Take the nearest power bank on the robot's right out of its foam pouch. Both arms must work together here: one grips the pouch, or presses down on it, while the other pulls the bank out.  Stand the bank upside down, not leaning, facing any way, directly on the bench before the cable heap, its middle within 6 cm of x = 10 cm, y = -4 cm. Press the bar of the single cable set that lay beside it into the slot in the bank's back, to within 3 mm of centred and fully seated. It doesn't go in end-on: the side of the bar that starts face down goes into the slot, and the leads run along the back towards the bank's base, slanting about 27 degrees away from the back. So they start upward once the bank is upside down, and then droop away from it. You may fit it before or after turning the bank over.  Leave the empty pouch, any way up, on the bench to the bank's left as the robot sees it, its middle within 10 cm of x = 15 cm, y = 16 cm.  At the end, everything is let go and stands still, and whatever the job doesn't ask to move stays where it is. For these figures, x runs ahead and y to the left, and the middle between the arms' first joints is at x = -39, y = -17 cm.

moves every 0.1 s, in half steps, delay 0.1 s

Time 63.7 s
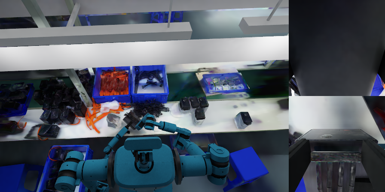C554 R487831408469593522439499421050e576789370 L468836414561501579469593523070e407822281

R498508502e513484519
R500506506
R500506504500502500490
R498506502
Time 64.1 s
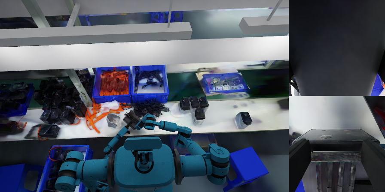C554 R487832408469593522439498421050e578787372 L468836414561501580469593522070e407822281

R498506500e508490510
R498506502e509488514
R502504504
R500504502
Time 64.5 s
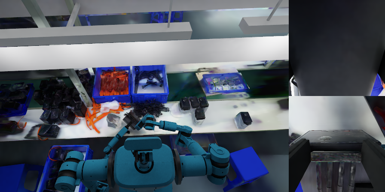C554 R486833408469592522438498421050e579786373 L467836415560501580469592522070e407822281

R498504500
hold
R500504502
R500506502e508490510
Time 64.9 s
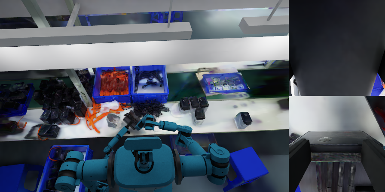C554 R486834408469593522439498421050e579786373 L467836414561501580469592522070e407822281

R498504502e508490510
R500504504
R500504502
R500506500
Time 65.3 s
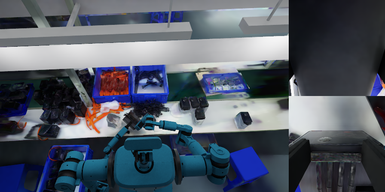C554 R486834409469592522439498421050e579785375 L467836415560501580469592522070e407822281

R498504500
hold
hold
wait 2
R500502502500500500514
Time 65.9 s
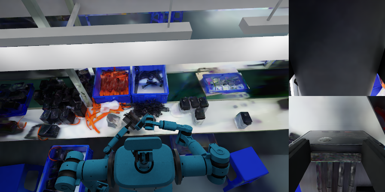C554 R485834409469592522439498421050e579785374 L467836415560501580469592522070e407822281

R500502502500502500510
hold
hold
hold
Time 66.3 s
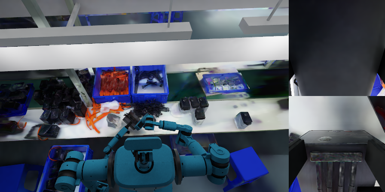C554 R485835409469592522439498421060e579785374 L467836415560501580468592522070e407822281

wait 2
R504490496
R508478494
R508474494
R506480496
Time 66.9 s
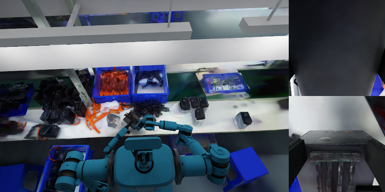C554 R486833408470593522438499421060e580784375 L468836414561501579470593522070e407822281

R506480496
R508476496
R508474494
R506482496
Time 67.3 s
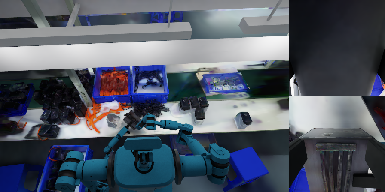C554 R488828407470593522438499421060e580783376 L468836414561501579470593522070e407822281

R502492500
hold
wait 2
R524496505e522502503
R585480518496500502500e574504511
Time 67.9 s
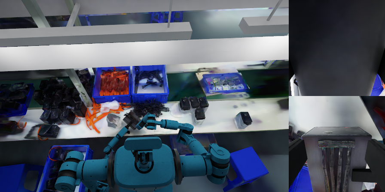C554 R489826407469593522438498421060e584782377 L468836414561501579470593522070e407822281

R653460531e629500514
R689446533e658494507
R677446522504502500500e646488497
R620462512e598490493
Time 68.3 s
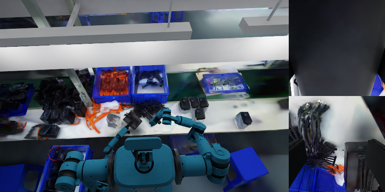C554 R520817412468593521438496422060e606782378 L468836414561501579470593522070e407822281

R548484504e538494496
R508496502
hold
hold
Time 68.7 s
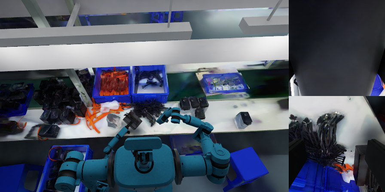C554 R531813413468592522437497422060e617781378 L468836414561501579470593522070e408822281

hold
L500504500509500512490
L500506500517500525490
L500506500519498527490
L500506500521500527490
L500506500521500525490e504500500
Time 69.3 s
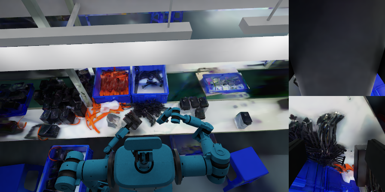C554 R531813413468592522437497422060e617781378 L468837414561501580454582533070e410822281

L500508500521500525490
L502508498519500525490
L500506500519500527490
L500506500521500527490
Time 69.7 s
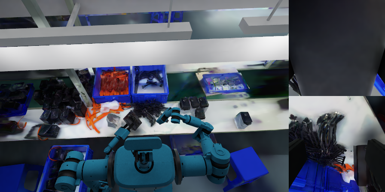C554 R531813413468592522437497422060e617781378 L468838414561501580439565545070e412821281

L500508500521500527490
L500508500519500525490e494500502
L500506500519500525490e490502502
L502506500521500527490
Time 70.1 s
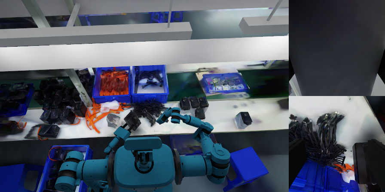C554 R531813413468592522437497422060e617781378 L468840414561501580428544554070e414821281

L500506500521500527490
L500506500519500525490
L500506500519500525490e494502502
L500510500517500523490e490502502
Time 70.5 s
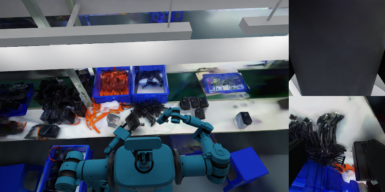C554 R531813413468592522437497422060e617781378 L468841414561501580422519559070e415821281

L502512500515500519490
L500512500513500517490
L500506500506500508490e490502502
L500506500e482502501
